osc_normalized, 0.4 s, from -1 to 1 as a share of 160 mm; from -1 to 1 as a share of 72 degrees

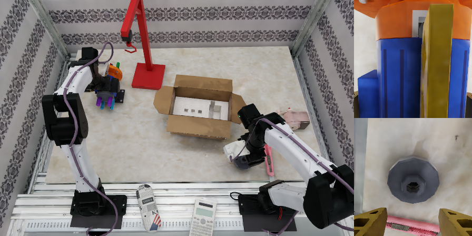R 167 -244 79, 2 0 -100, 96 27 2, 48. L 470 332 83, 34 0 -94, -2 -100 0, 86. Camera -169 3 956, 49 2 -87, 0 -100 -2

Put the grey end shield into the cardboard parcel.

[0.000, 0.000, 0.000, 0.000, 0.000, 0.000, -0.05, 0.000, 0.005, -0.031, 0.000, 0.000, 0.000, 0.02]
